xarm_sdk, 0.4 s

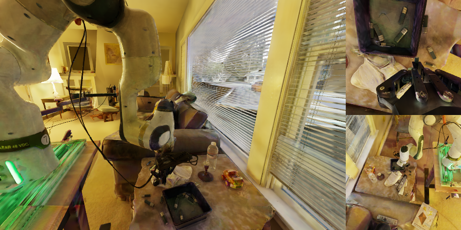R 454 28 109, 0 2 -100, -97 -22 0, 10. Camera 357 -489 587, 24 93 -28, 97 -25 2
arm.set_servo_cartesian([453.9, 27.7, 108.5, -179.7, 0.9, -77.1])
arm.set_gripper_position(94)

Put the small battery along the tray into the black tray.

arm.set_servo_cartesian([505.1, -20.2, 103.0, -180.1, 0.5, -74.0])
arm.set_gripper_position(1)
